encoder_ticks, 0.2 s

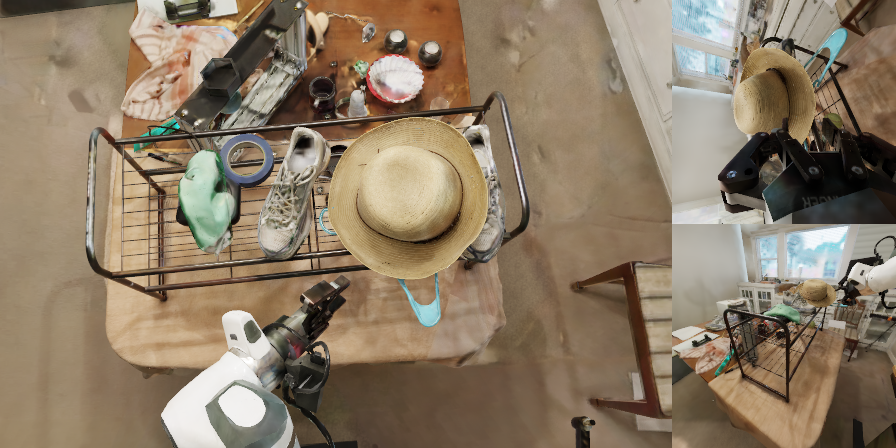R joints 0 -23 -18 -150 -112 144 18, 499 -228 414, 60 -69 -41, -44 13 -89, 51. Camera 381 -212 1260, 27 -2 -96, -5 -100 0
2051,1785,1849,341,777,3687,2256,51

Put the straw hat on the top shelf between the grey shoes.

2050,1781,1849,339,782,3685,2251,51
